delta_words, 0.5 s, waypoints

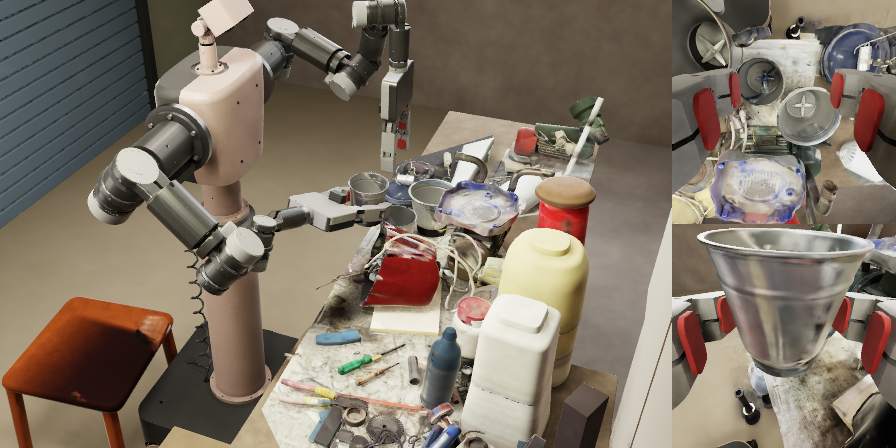R 91 1145 1784, 62 31 72, 75 3 -66, 90. L 162 1056 1868, 2 100 6, 40 -6 91, 100. Camera 1310, 0 56 83, 100 0 0

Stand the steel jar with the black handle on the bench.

R left 151 up 51 near 105 tipnear 1 ccw 24 tipright 5 close 1 L right 0 tipaway 0 close 1
